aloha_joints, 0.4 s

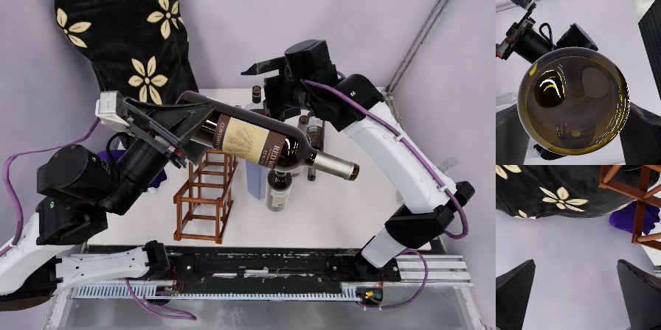R joints 41 96 116 -52 4 104, 338 22 406, 68 51 -53, -54 -15 -83, 84. L joints -67 47 76 -17 -30 -73, 156 89 530, 80 -58 17, -25 -5 97, 74. Camera -112 13 853, 49 3 -87, 1 -100 -3
[-1.161, 0.826, 1.325, -0.299, -0.524, -1.275, 0.87, 0.712, 1.676, 2.024, -0.908, 0.070, 1.821, 1.00]

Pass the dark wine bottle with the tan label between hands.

[-1.243, 0.949, 1.232, -0.303, -0.694, -1.098, 0.40, 0.684, 1.491, 1.829, -0.721, 0.002, 1.569, 1.00]
